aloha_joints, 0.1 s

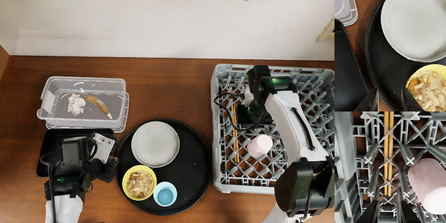R joints 4 110 98 -78 1 6, 364 -223 156, 1 -1 -100, -4 -100 1, 22. L joints 8 56 39 -45 21 20, 238 219 139, 48 -30 -83, -35 -93 14, 24. Camera 35 39 913, 44 1 -90, 2 -100 0
[0.141, 0.980, 0.680, -0.784, 0.358, 0.342, 0.25, 0.069, 1.921, 1.716, -1.368, 0.013, 0.100, 0.23]

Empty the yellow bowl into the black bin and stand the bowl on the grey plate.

[0.081, 0.882, 0.616, -0.773, 0.398, 0.289, 0.25, 0.069, 1.921, 1.716, -1.368, 0.013, 0.100, 0.24]
